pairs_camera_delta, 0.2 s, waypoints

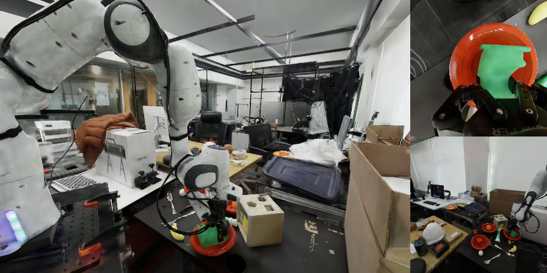R 44 371 626, 0 98 21, -40 -19 89, 55. Camera 548, 0 -98 -20

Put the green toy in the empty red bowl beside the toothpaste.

position x=+4 y=+4 z=-7 rotation rx=-1.0 ry=-1.8 rz=-0.7 grip=+33
